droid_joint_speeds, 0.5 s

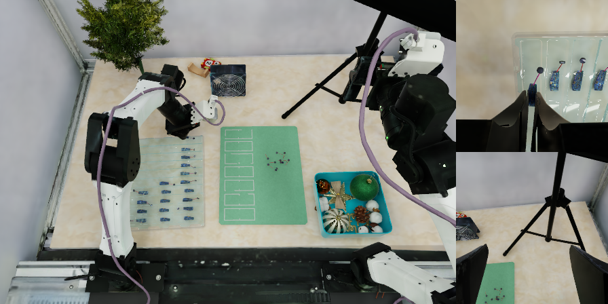R joints 21 56 78 -28 24 4, 315 -265 424, 99 -7 -11, -8 -100 -4, 86. L joints -13 125 101 -59 22 72, 417 173 46, 1 -39 -92, -100 -5 1, 9. Camera -155 16 959, 49 2 -87, 0 -100 -2

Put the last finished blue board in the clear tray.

[0.00, 0.00, 0.00, 0.00, 0.00, 0.00, 0.00, 0.00, 0.03, -0.05, 0.08, 0.00, 0.00, 0.96]
